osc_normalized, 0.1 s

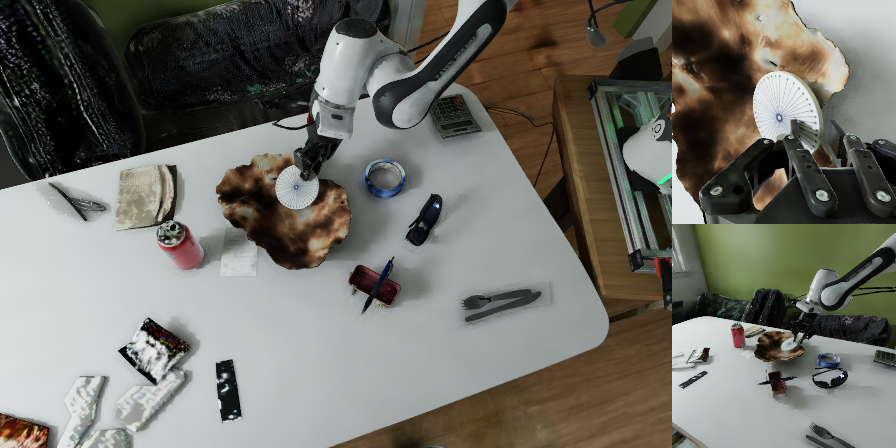R 771 74 58, 27 23 -93, -59 -73 -35, 34. Camera 674 623 881, 3 -46 -89, -100 -7 0

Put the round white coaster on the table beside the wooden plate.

[0.003, -0.002, -0.002, 0.000, 0.000, 0.000, 0.24]
